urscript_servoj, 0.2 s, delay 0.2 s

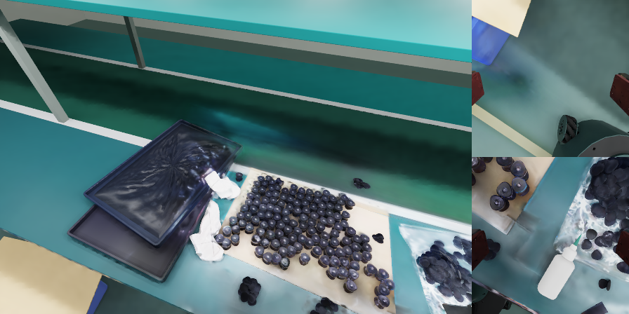R joints 58 18 116 144 32 -54 -101, 512 -422 138, 29 6 -96, 19 -98 0, 86. L joints -51 -97 106 -143 23 37 -24, 326 425 -103, 47 1 -88, 26 -96 13, 86. Base. Head 0 46. Camera 428 1 583, 70 -2 -72, -1 -100 2
servoj([1.0084, 0.3095, 2.0183, 2.5048, 0.5543, -0.9497, -1.7677]) # right
rq_move(0) # right
servoj([-0.8937, -1.6979, 1.8416, -2.4890, 0.3966, 0.6502, -0.4162]) # left
rq_move(0) # left
set_base([0.000, 0.000, 0.0000])
set_head([-0.0003, 0.8045])

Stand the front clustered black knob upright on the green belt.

set_base([0.020, 0.002, 0.0316])
